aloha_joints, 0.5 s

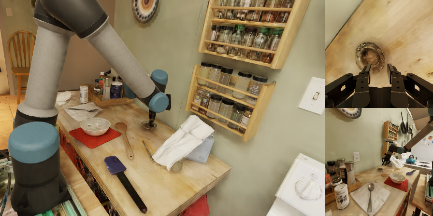R joints -190 -77 121 -145 -71 32, 550 117 88, 24 29 -93, -60 -71 -38, 29. Camera -90 -532 534, 69 62 -38, 71 -68 17
[-3.324, -1.341, 2.116, -2.539, -1.239, 0.554, 0.34]

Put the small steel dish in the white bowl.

[-3.290, -1.192, 2.118, -2.699, -1.246, 0.588, 0.35]
